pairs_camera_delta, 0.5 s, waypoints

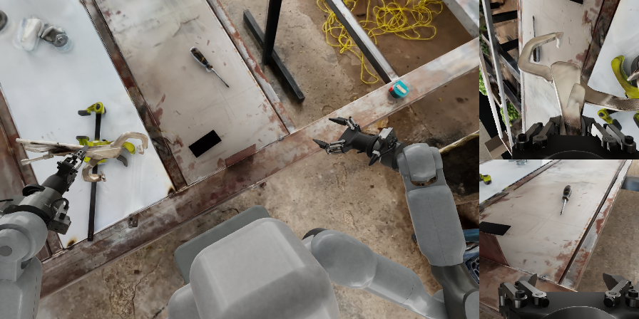R 262 -95 1034, -64 -32 70, 62 -75 22, 89. L -410 -20 860, 11 -60 79, -51 65 56, 29. Camera 1103, 0 -28 -96

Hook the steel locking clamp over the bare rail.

R: position x=-18 y=-33 z=+16 rotation rx=+10.2 ry=+8.6 rz=-7.9 | L: position x=+1 y=+0 z=+0 rotation rx=+0.1 ry=-0.1 rz=+0.0 grip=-29
